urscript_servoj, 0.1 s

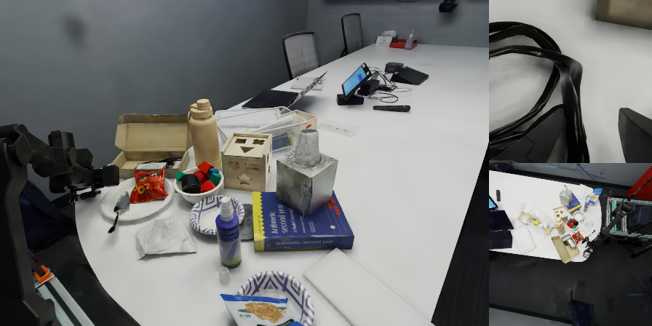R joints 60 129 85 -3 8 9, 306 477 46, 46 51 -73, 74 -67 0, 23. Camera 67 -349 538, 65 55 -53, 62 -78 -4
servoj([1.0445, 2.2542, 1.4846, -0.0552, 0.1451, 0.1527])
rq_move(187)

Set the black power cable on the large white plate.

servoj([1.0446, 2.2537, 1.4828, -0.0541, 0.1443, 0.1523])
rq_move(184)
